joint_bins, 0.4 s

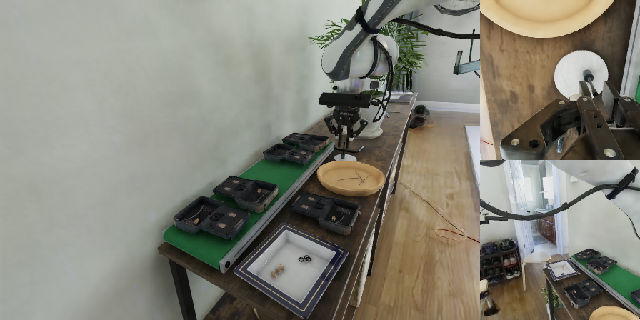R joints -16 43 -20 -92 18 133 45, 580 -375 57, 0 0 -100, 100 1 0, 21. Camera 380 463 390, 55 -73 -42, -82 -57 -7

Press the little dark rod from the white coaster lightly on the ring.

128 128 128 128 128 128 128 58
